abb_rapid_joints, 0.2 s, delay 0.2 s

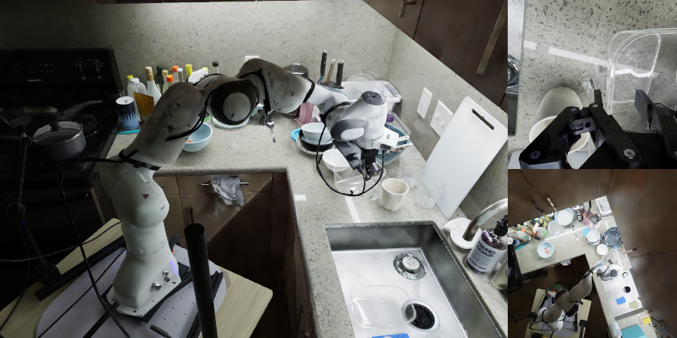R joints -26 42 -19 -83 27 133 -11, 605 -485 123, 24 -5 -97, 68 72 13, 44. Camera -475 -581 919, 71 35 -61, 45 -89 0
MoveAbsJ [-25.6,42.1,-19.1,-83.0,27.5,133.2,-10.9], vmax, fine, tool0;
g_MoveTo 44.0;

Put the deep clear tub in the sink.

MoveAbsJ [-25.8,43.9,-18.8,-82.2,27.7,134.3,-10.9], vmax, fine, tool0;
